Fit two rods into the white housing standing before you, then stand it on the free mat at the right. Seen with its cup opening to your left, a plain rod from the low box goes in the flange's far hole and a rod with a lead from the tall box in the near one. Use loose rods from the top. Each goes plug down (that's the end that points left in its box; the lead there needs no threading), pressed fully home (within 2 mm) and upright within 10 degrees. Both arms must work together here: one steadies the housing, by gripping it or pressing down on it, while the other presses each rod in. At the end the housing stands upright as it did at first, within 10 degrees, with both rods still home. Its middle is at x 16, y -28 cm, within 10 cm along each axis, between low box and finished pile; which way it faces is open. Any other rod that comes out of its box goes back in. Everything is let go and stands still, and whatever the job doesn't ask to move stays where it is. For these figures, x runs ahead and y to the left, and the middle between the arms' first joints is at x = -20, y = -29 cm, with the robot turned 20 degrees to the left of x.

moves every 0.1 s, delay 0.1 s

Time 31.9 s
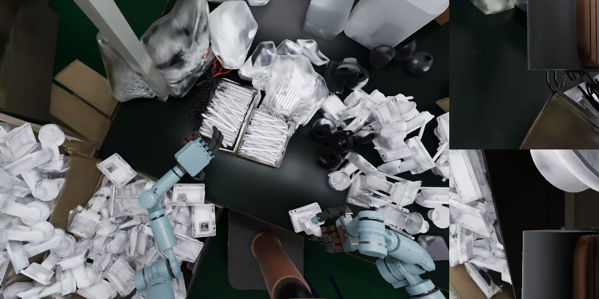C586 R584736192403523501486438577077e645691178 L474744271460583539553487583129e454711167

L500500500
L500500500
hold
hold
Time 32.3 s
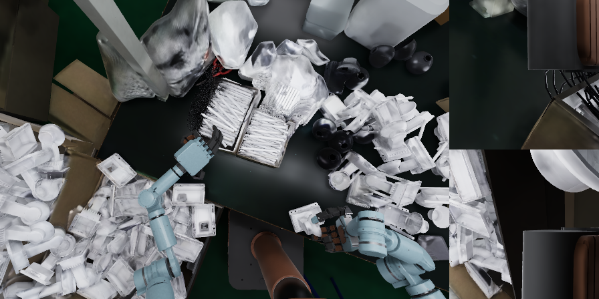C586 R584736192403523501486438577077e645691178 L474743272459582540553486583129e453710168

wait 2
L500499500
L500498500
L500498500
L500497500
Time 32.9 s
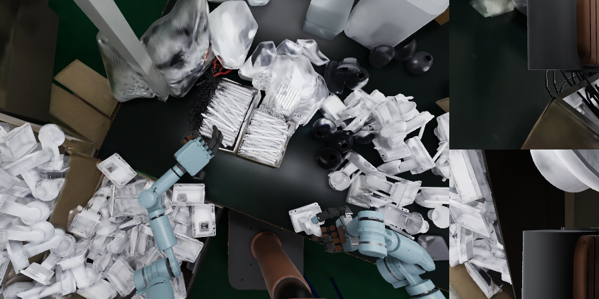C586 R584736192403523501486438577077e645691178 L474744272460583539553486583129e453710168

L500497500
L500498500
L500498500
L500498500
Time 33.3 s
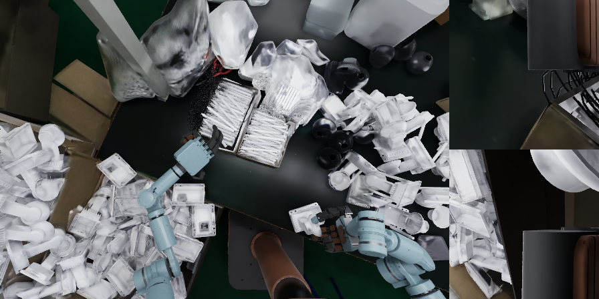C586 R584736192403523501486438577077e645691178 L474742272460582540553486583129e453710168

L499498501
L499497501
L499497501
L499498501
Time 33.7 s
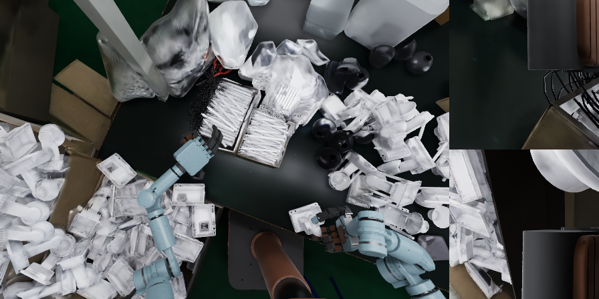C586 R584736192403523501486438577077e645691178 L474742272459583539553487583129e453710168

L499498501
L499498501
L499498501
L499498501
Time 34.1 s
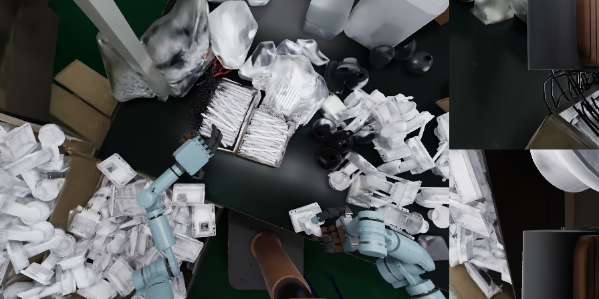C586 R584736192403523501486438577077e645691178 L473741272459582539553486584129e453710168

L499499501
L499499502
L498499502
L498499502
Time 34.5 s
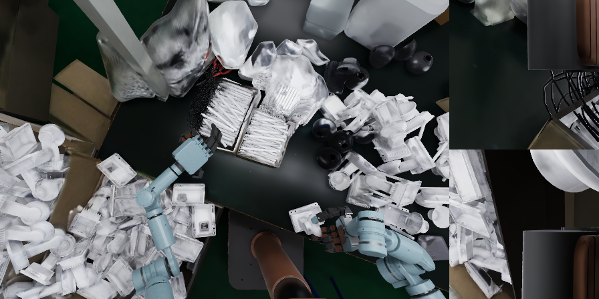C586 R584736192403523501486438577077e645691178 L473740273459583539553487584129e453709169

L499499502
L499499502
L498500502
L498500502
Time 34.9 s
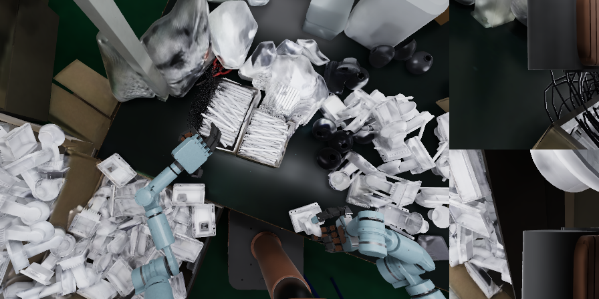C586 R584736192403523501486438577077e645691178 L472740274459583539553487584129e452708170

L499499502
L499499502
hold
L499499501
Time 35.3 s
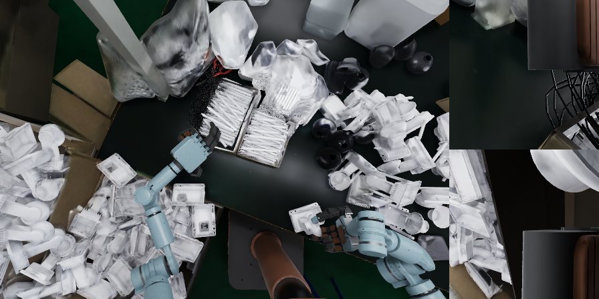C586 R584736192403523501486438577077e645691178 L472740274459583539553487584129e452708171

L498500502
L498500502
L499500502
L499500502
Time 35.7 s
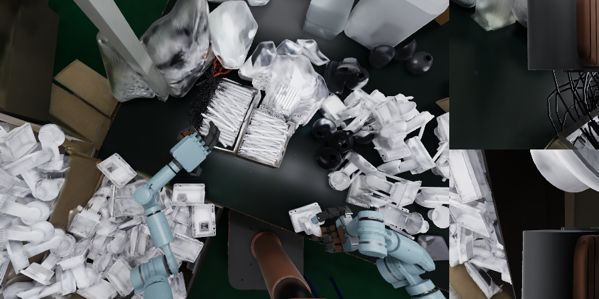C586 R584736192403523501486438577077e645691178 L471740275459583539553487584129e452707171

L498500502
L498500502
L499501501
L499501502
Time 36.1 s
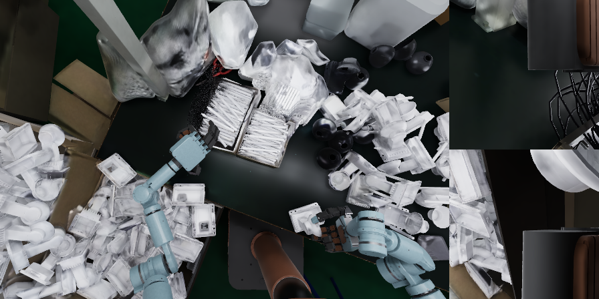C586 R584736192403523501486438577077e645691178 L470741276459583539553487584129e452706172

L498500502
hold
L499501501
L500502501
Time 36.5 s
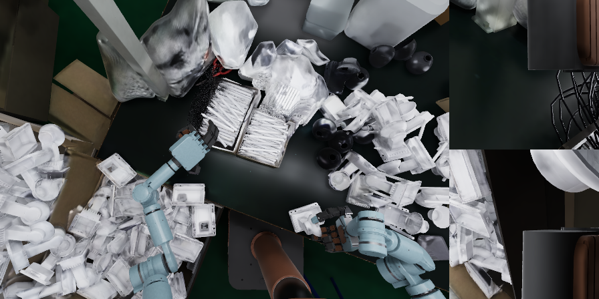C586 R584736192403523501486438577077e645691178 L470741276459582539553487584129e452706173

L500502500
L499502500
L499502500
L500502501
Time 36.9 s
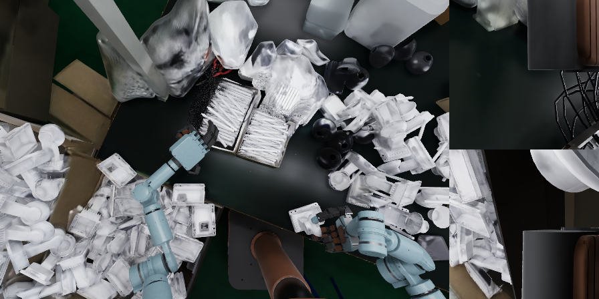C586 R584736192403523501486438577077e645691178 L470742277459582539553487584129e452705173

L500502501
L500502500
L500502500
L500502500
